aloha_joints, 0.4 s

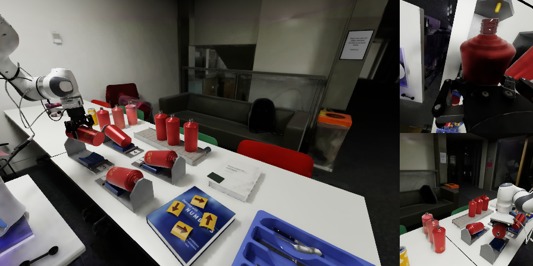R joints 28 -4 4 -148 -10 141 107, 370 207 165, 2 -12 -99, 92 39 -3, 84. Camera 107 -782 570, 72 56 -41, 62 -79 2
[0.493, -0.072, 0.063, -2.592, -0.171, 2.469, 1.868, 0.96]

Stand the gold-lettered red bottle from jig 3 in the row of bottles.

[0.573, -0.039, 0.145, -2.360, -0.354, 2.179, 1.398, 0.50]
